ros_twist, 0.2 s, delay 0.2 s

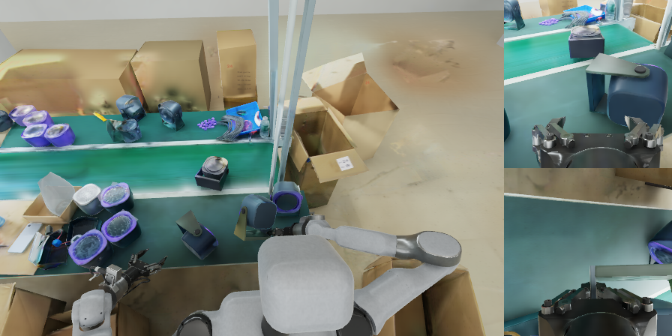R 401 -39 103, 36 58 -73, -21 82 54, 7. L 305 437 176, 76 -31 -57, -39 -92 -1, 88. Camera -80 59 1137, 65 -3 -76, -5 -100 0

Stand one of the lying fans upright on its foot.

right_twist: {linear: {x: 0.084, y: -0.062, z: -0.025}, angular: {x: 0.15, y: -0.94, z: 0.78}}
right_gripper: {position: 0.000}
left_twist: {linear: {x: 0.000, y: 0.000, z: 0.000}, angular: {x: 0.00, y: 0.00, z: 0.00}}
left_gripper: {position: 0.088}
